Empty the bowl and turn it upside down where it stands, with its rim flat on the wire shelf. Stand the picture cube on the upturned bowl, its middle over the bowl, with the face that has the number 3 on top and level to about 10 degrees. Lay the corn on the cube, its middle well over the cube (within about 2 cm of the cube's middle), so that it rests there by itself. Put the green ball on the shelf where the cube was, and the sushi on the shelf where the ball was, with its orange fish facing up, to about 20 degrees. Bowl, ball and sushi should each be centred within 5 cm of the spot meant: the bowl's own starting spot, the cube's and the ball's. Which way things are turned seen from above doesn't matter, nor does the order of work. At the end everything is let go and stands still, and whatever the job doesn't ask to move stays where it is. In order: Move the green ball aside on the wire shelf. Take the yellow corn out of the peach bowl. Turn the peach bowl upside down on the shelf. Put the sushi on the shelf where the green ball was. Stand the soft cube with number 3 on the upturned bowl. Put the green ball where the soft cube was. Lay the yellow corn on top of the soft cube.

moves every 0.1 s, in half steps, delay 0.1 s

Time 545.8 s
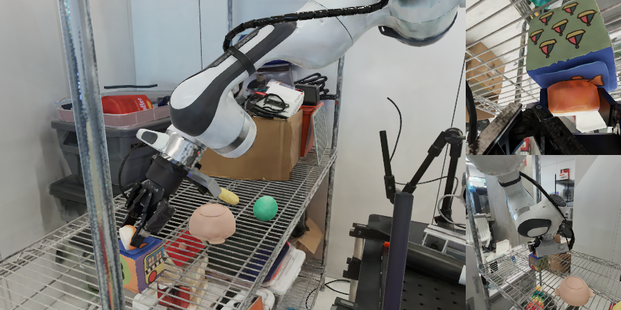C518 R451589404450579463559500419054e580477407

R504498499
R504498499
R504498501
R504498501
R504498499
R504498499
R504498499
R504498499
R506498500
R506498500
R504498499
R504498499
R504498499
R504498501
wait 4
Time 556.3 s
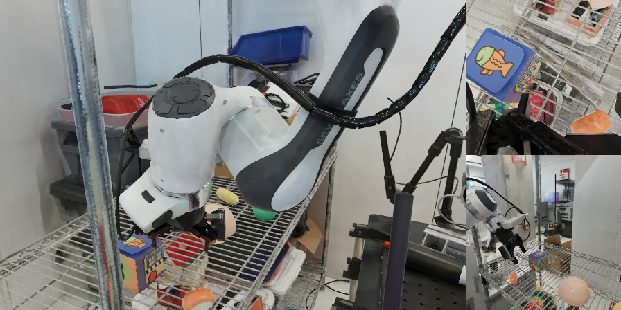C518 R477586396490589544599512499089e573454352

R434524536463536500500
R433530533463536498500
R429536530463536498500
R429542524465534499500
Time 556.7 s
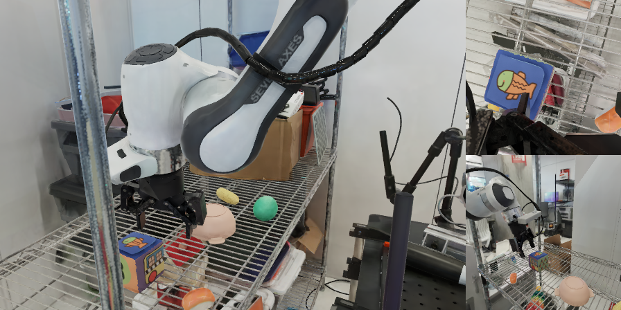C518 R469582401495596526597510479089e571457364

R433546519467532499500
R442550513474528497500
R450552509478524496500
R455552504482520497500
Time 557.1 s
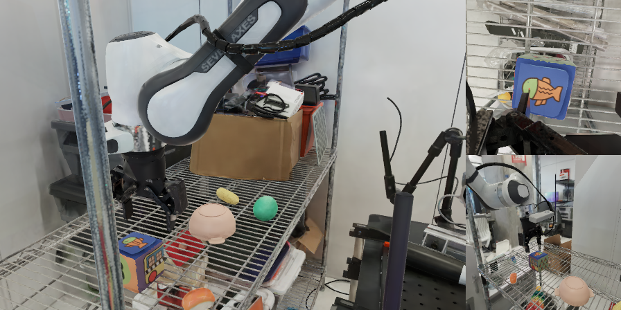C518 R461581404497599512593507465089e568463371

R460552501484516498500
R466552501485514496500
R472552503487514496500
R481552503491512495500
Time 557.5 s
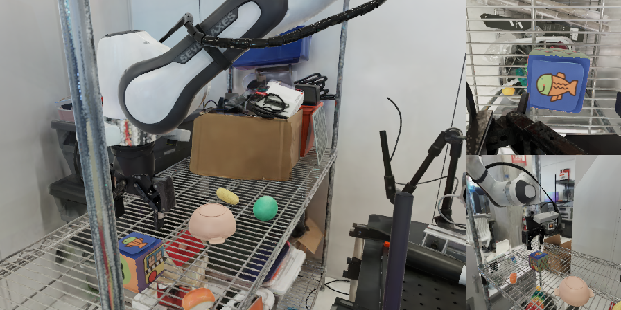C518 R457581404497600504591504459089e566469375

R482550503488512497500
R484546504487514496500
R489546503489512495500
R493548502493510496500
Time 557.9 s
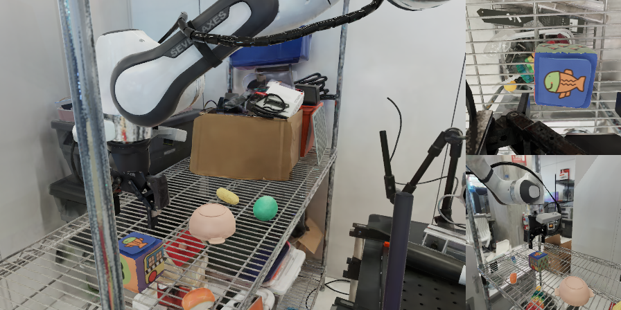C518 R454581405497600499589502455089e565472377

R496552499497506495500
R499554496497506495500
R502554494499504496500
R503552497499504496500
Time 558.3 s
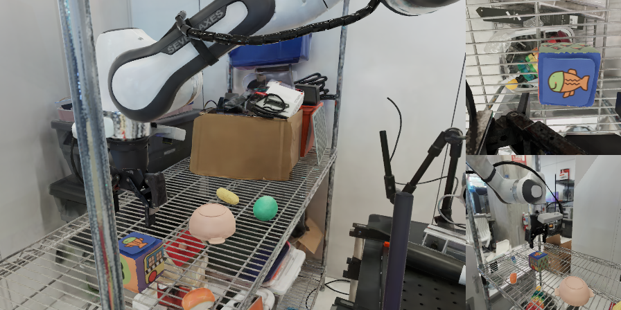C518 R454581405497600498589502454089e565474378

R503548497499504496500
R502538499
R500524500
R499508502
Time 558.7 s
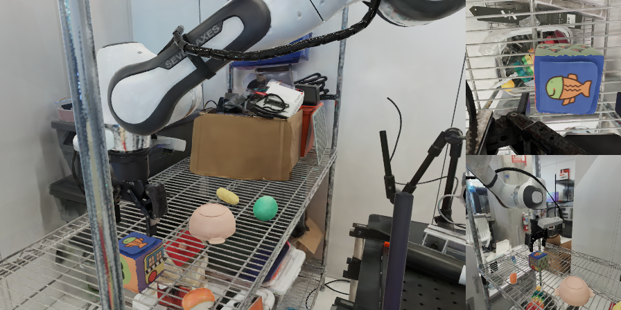C518 R454588405498600497588500453089e564477378

R499496502
R502492501
R504492501
R506496500
